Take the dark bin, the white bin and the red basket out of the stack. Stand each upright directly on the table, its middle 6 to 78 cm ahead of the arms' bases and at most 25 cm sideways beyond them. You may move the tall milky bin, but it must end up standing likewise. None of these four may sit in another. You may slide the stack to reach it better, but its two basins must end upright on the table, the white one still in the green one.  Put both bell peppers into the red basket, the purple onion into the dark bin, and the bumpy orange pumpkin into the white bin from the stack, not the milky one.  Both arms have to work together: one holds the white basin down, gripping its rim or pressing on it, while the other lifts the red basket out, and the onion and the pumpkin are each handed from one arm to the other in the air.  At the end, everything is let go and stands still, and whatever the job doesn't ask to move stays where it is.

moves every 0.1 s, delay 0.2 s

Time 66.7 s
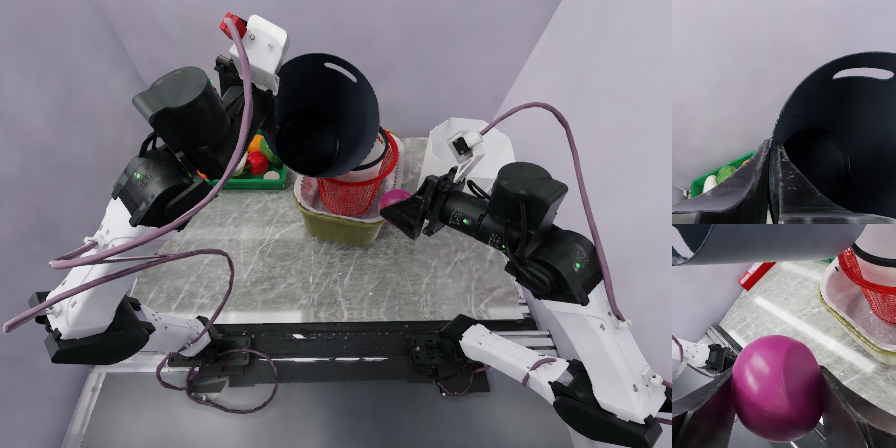C559 R526610327427524564567545558061 L477573360534489593590532471005

R496495511498504497490 L507476485531486509495
R494491517497506495490 L507481482530485508495
R494488523497509493490 L506485479528484508495
R497491518497508494490 L504490475526483508495
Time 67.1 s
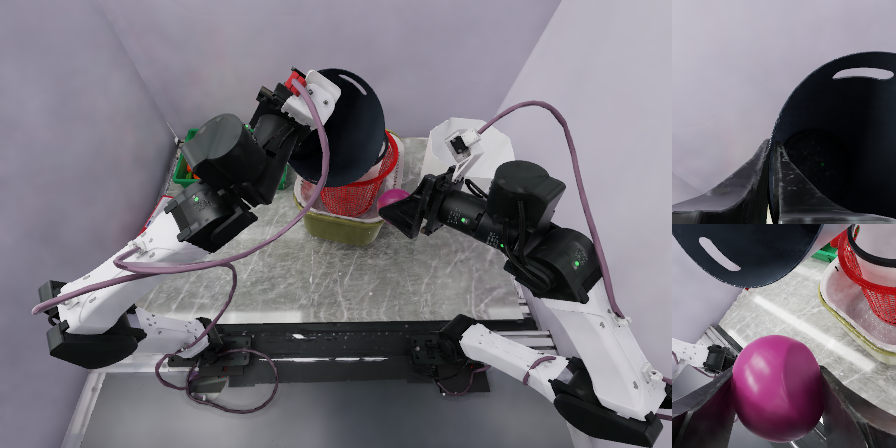C559 R524609329429526565569545557061 L485578358531474592582556488005

R502494510498507495490 L502492474523483507495
R507498503498505497490 L501493479518486505495
R509493498500504499490 L502498483514487505495
R506492499 L503501486511489505495
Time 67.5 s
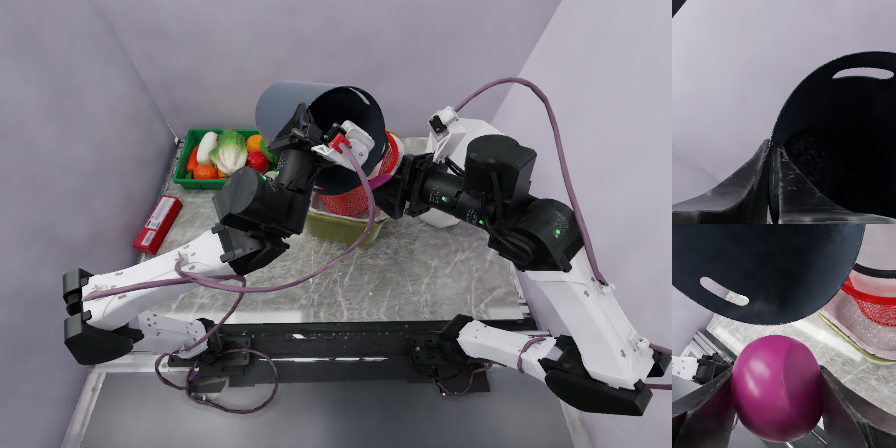C559 R521609335434534567574542552061 L488580351524461589575566509005

R505493499 L505504486509491506495
R504493498 L508505487508493506495
R503494499 L510505489507495506495
R502497499 L511504492506496506495
